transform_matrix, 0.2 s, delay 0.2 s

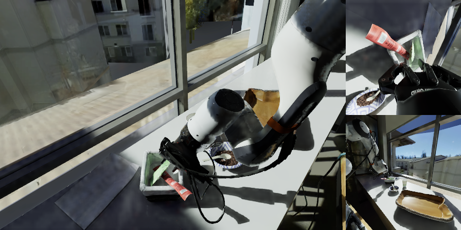R 629 201 122, 52 7 -85, 84 14 52, 45. Camera 333 566 645, 48 -67 -56, -83 -55 -7
matrix: -0.154 0.840 0.521 0.629 0.988 0.140 0.066 0.201 -0.017 0.525 -0.851 0.122; gripper: 0.045

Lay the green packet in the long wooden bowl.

matrix: -0.141 0.840 0.523 0.646 0.990 0.123 0.069 0.204 -0.006 0.528 -0.849 0.101
